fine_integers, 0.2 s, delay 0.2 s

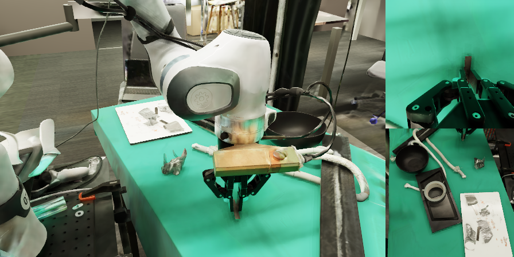R 458 -51 38, 2 -5 -100, -99 16 -3, 9. Camera 260 -487 493, 21 84 -50, 97 -24 0
45752,-5091,3819,20162,-23809,813,931

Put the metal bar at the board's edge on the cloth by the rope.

45722,-5076,3838,20141,-23793,805,236
